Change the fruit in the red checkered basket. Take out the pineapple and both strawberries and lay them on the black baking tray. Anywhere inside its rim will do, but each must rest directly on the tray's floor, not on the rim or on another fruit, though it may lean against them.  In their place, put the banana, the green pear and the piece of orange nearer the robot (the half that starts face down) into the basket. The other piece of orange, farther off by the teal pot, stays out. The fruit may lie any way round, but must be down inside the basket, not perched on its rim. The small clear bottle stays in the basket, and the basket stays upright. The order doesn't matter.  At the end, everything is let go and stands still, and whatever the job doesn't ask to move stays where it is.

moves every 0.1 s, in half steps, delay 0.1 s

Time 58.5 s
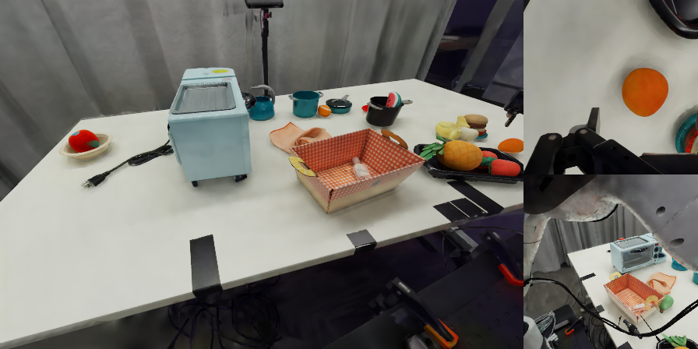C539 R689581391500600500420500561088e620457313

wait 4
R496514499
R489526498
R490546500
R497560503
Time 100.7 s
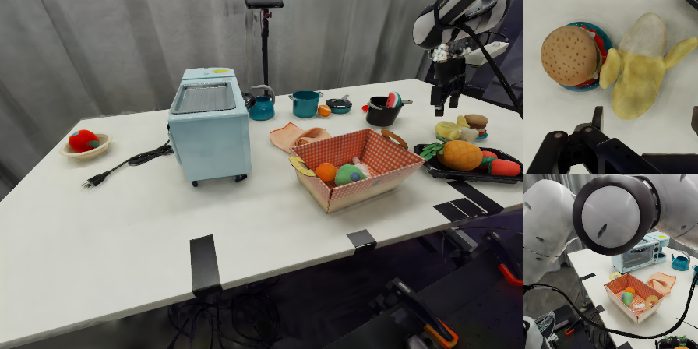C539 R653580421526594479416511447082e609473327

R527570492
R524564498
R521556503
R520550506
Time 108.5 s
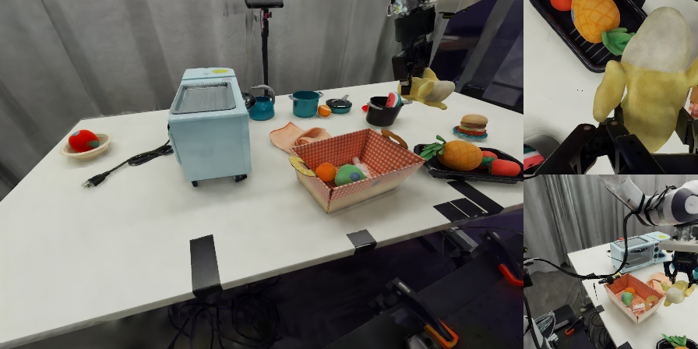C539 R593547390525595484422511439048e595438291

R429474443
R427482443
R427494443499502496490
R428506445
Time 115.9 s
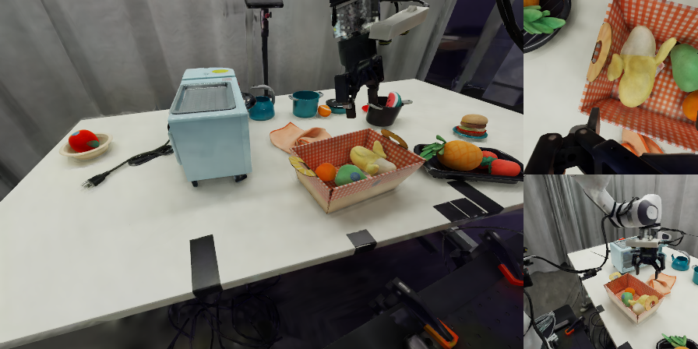C539 R560555374528595485424512437088e588437287

hold
hold
hold
hold
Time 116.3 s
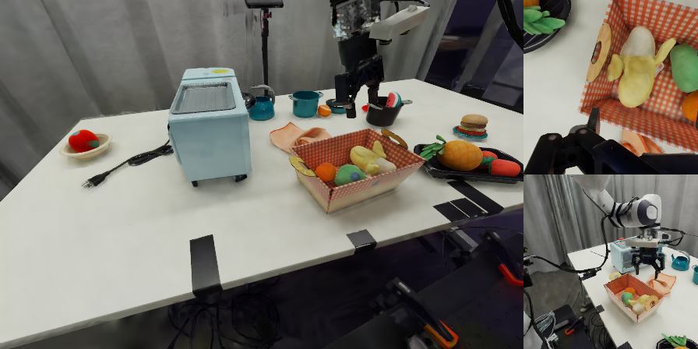C539 R560555374528595485424512437088e588437287

hold
hold
hold
hold
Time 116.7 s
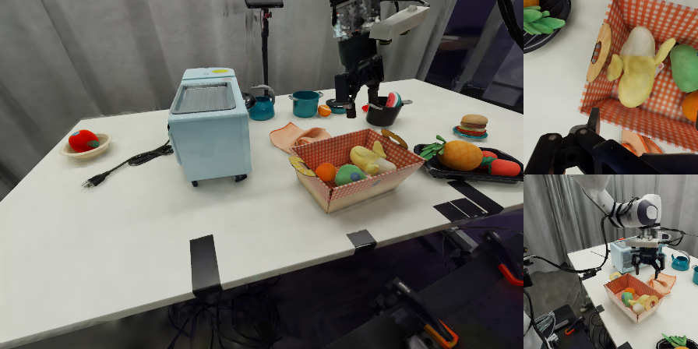C539 R560555374528595485424512437088e588437287

hold
hold
hold
hold
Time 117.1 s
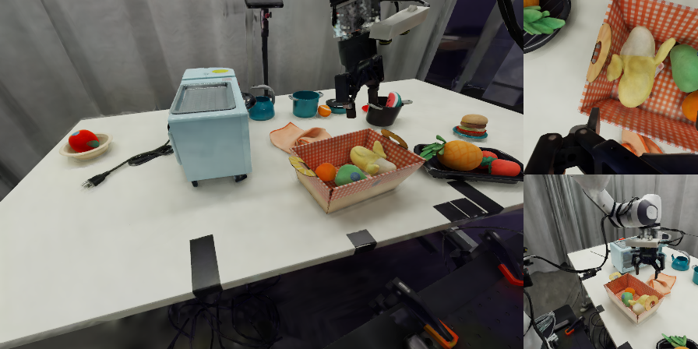C539 R560555374528595485424512437088e588437287

done
